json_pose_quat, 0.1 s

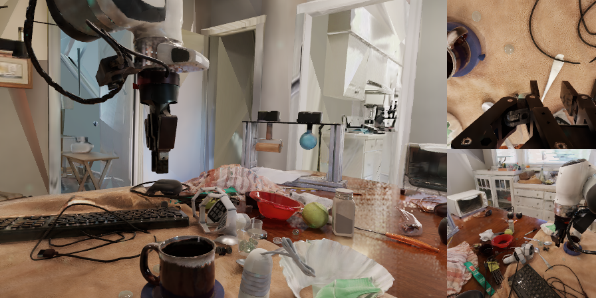R 456 82 165, -1 -7 -100, 28 96 -7, 27. Camera 173 -394 249, 67 73 -9, 74 -67 4
{"arm": {"position": [0.456, 0.082, 0.165], "rotation": [0.001, 0.142, 0.989, -0.036], "gripper": 0.027}}

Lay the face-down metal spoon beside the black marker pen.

{"arm": {"position": [0.485, 0.085, 0.129], "rotation": [0.001, 0.201, 0.979, -0.024], "gripper": 0.028}}
